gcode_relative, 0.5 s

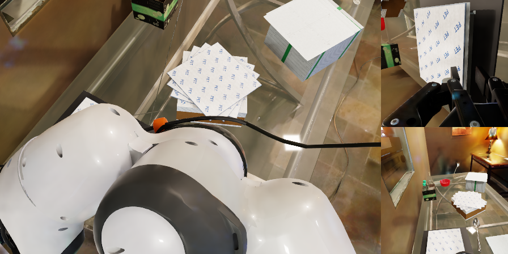R 393 456 58, 71 -44 -55, -47 28 -84, 28. Camera 151 201 801, 45 -6 -89, -3 -100 6

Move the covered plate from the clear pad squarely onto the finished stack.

G91 G1 X0.7 Y-0.1 Z-0.6
